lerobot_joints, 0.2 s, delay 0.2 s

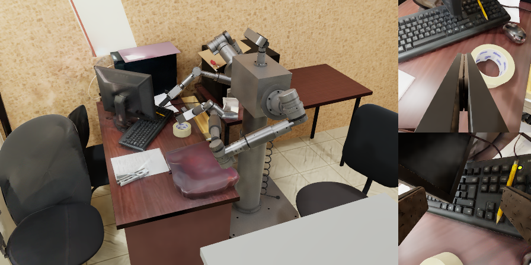R joints 62 -121 -61 -132 35 58 6, 365 -450 133, 77 -1 -64, -36 -83 -43, 78. L joints 18 101 -14 -93 -22 54 -60, 321 -214 149, 31 -68 -66, -91 -42 0, 0. Camera 815 1476 1264, -28 -78 -56, -94 34 0
{"right_j1.pos": 62.0, "right_j2.pos": -120.6, "right_j3.pos": -61.0, "right_j4.pos": -132.3, "right_j5.pos": 34.8, "right_j6.pos": 58.0, "right_j7.pos": 5.5, "right_grip.pos": 100, "left_j1.pos": 18.5, "left_j2.pos": 100.5, "left_j3.pos": -14.4, "left_j4.pos": -93.3, "left_j5.pos": -22.3, "left_j6.pos": 53.8, "left_j7.pos": -60.1, "left_grip.pos": 0}

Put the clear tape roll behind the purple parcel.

{"right_j1.pos": 62.0, "right_j2.pos": -120.6, "right_j3.pos": -61.0, "right_j4.pos": -132.3, "right_j5.pos": 34.8, "right_j6.pos": 58.0, "right_j7.pos": 5.5, "right_grip.pos": 100, "left_j1.pos": 16.9, "left_j2.pos": 102.1, "left_j3.pos": -14.3, "left_j4.pos": -90.5, "left_j5.pos": -25.8, "left_j6.pos": 54.0, "left_j7.pos": -58.8, "left_grip.pos": 53}
